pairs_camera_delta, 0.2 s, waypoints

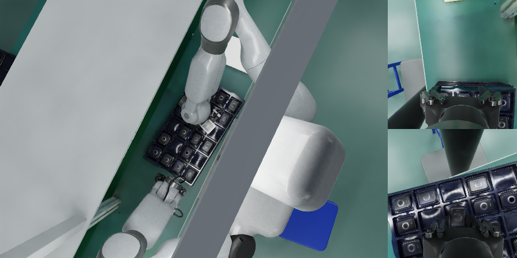R 41 -22 1362, 13 13 98, -71 71 0, 39. L -92 225 1317, 0 6 100, -85 -53 3, 89. Camera 1480, 0 -7 -100

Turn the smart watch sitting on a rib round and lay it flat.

R: position x=+2 y=+3 z=+0 rotation rx=+3.2 ry=+3.5 rz=+26.5 grip=-10 | L: rotation rx=+0.0 ry=+0.0 rz=+0.1 grip=+1
